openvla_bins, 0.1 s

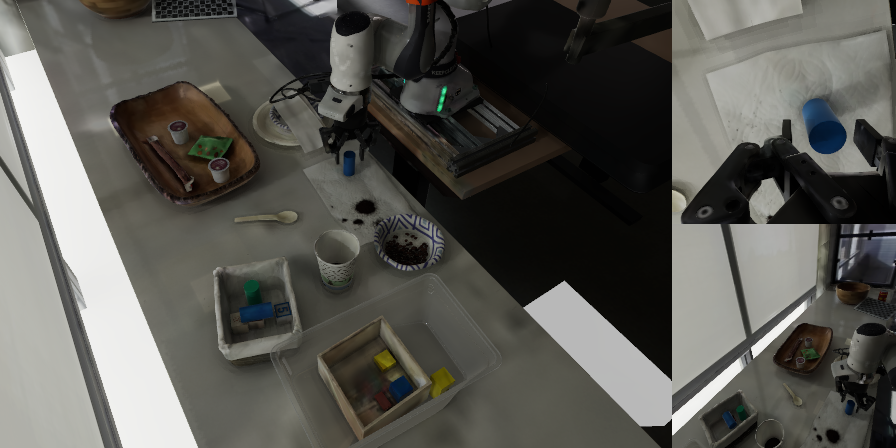R 32 -160 1217, 0 66 75, 97 -18 15, 57. Camera 871, 0 -65 -76

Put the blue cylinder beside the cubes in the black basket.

128 128 128 128 128 128 165
